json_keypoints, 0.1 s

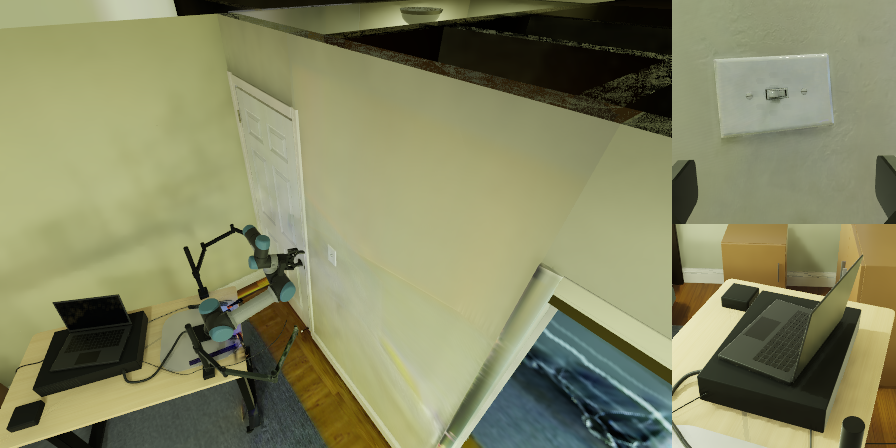R -569 -25 360, -95 -16 -28, 27 5 -96, 85. Camera -422 1311 1686, -20 -75 -63, -97 26 0
{"arm": {"points": [-455.6, -6.0, 393.6, -583.7, -27.7, 410.4, -554.8, -22.1, 309.6]}}

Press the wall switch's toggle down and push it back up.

{"arm": {"points": [-473.5, -10.6, 384.8, -601.2, -31.1, 406.0, -575.6, -26.9, 304.3]}}
